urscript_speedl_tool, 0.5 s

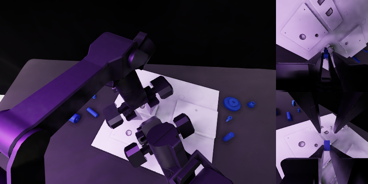R 41 453 192, -23 57 79, 86 -25 44, 10. L 20 420 216, 30 95 -5, 86 -25 44, 26. Camera 540, 0 82 58, 100 0 0

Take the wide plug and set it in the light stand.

speedl(in_tool([0.000, 0.000, 0.000, 0.00, 0.00, 0.00]), a=5) # right
rq_move(235) # right
speedl(in_tool([-0.008, 0.000, 0.015, 0.00, 0.02, 0.01]), a=5) # left
rq_move(179) # left
